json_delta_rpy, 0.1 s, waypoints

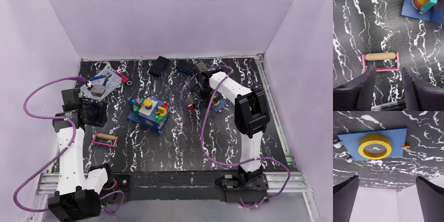R 427 -193 85, 22 -13 -97, 80 59 10, 85. L 228 315 205, 62 -17 -77, -26 -97 0, 36. Camera -178 29 962, 50 1 -87, -1 -100 -1

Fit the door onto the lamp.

{"right": {"position": {"x": -10.7, "y": -17.0, "z": -27.1}, "rotation": {"roll": -4.5, "pitch": 3.9, "yaw": 0.7}, "grip": 1.00}, "left": {"position": {"x": 0.7, "y": -0.7, "z": -0.1}, "rotation": {"roll": 0.2, "pitch": 0.0, "yaw": -0.2}}}
